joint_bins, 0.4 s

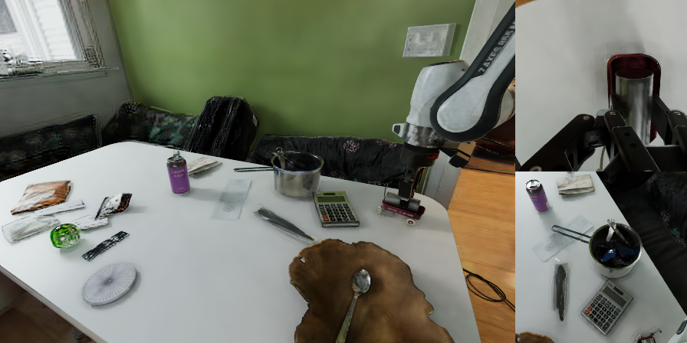R joints -28 18 13 -145 -13 165 -12, 443 -101 58, 0 0 -100, -13 99 0, 33. Camera 238 568 441, 71 -56 -43, -63 -78 -4

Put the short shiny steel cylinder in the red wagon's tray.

128 128 128 128 128 128 128 136
